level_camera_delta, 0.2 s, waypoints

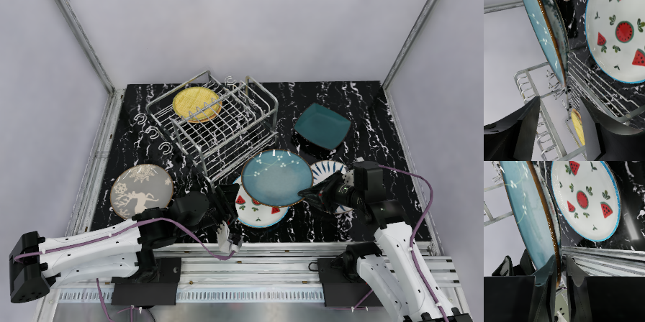R 171 789 352, -59 61 53, 44 79 -42, 6. L -33 766 343, 77 45 46, -39 89 -22, 44. Camera 963, -1 86 50, 100 1 0

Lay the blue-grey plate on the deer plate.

R498479521517502502494 L505492501501501495501
